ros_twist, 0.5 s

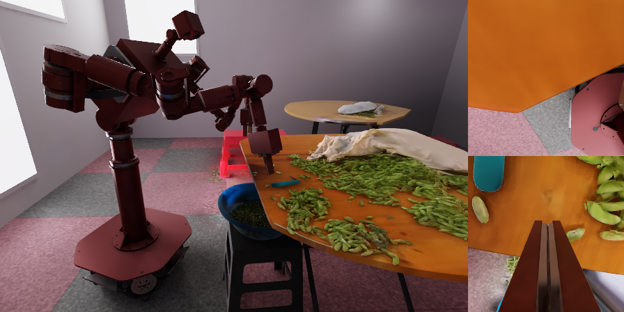R 578 -126 80, 30 -15 -94, 68 -66 32, 0. L 330 404 65, -2 -1 -100, -4 -100 1, 74. Camera 738 -924 428, -33 88 -34, 94 35 0

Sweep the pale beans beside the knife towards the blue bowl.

right_twist: {linear: {x: -0.003, y: 0.006, z: -0.025}, angular: {x: -0.01, y: 0.03, z: -0.04}}
right_gripper: {position: 0.000}
left_twist: {linear: {x: 0.000, y: 0.000, z: 0.000}, angular: {x: 0.00, y: 0.00, z: 0.00}}
left_gripper: {position: 0.074}
